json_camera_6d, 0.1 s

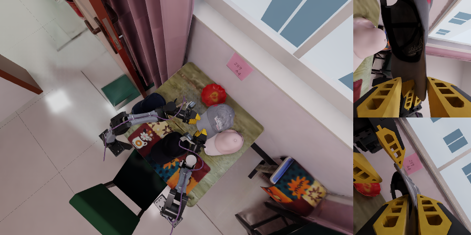R 153 76 988, 39 -92 -3, 32 17 -93, 8. L 128 13 1018, 94 32 -10, 4 -41 -91, 35. Camera 1256, -1 -24 -97
{"right": {"position": [0.153, 0.076, 0.988], "rotation": [-0.860, -0.358, -0.364, 0.324, 0.167, -0.931], "gripper": 0.008}, "left": {"position": [0.128, 0.013, 1.018], "rotation": [0.333, -0.853, 0.401, 0.041, -0.412, -0.910], "gripper": 0.035}}

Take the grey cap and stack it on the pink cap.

{"right": {"position": [0.154, 0.077, 0.985], "rotation": [-0.861, -0.359, -0.359, 0.313, 0.181, -0.932], "gripper": 0.000}, "left": {"position": [0.104, 0.004, 1.005], "rotation": [0.341, -0.860, 0.381, 0.006, -0.403, -0.915], "gripper": 0.035}}
